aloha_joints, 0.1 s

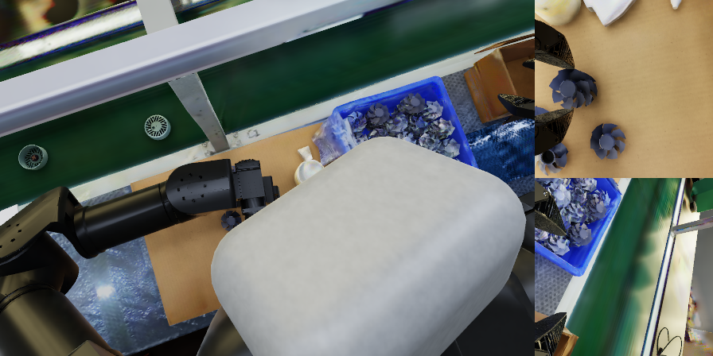R joints 19 -22 -65 -108 5 27 96, 267 -548 198, 69 41 -59, 49 -87 -2, 92. L joints -56 38 -94 -124 -43 -11 -84, 220 36 44, 0 -2 -100, 21 98 -2, 50. Camera 144 38 847, 14 -5 -99, -34 -94 0
[-0.980, 0.669, -1.640, -2.161, -0.742, -0.200, -1.470, 0.54, 0.333, -0.383, -1.135, -1.894, 0.083, 0.479, 1.675, 1.00]

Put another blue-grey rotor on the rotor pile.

[-0.970, 0.665, -1.651, -2.140, -0.760, -0.206, -1.452, 0.49, 0.333, -0.383, -1.135, -1.894, 0.083, 0.479, 1.675, 1.00]
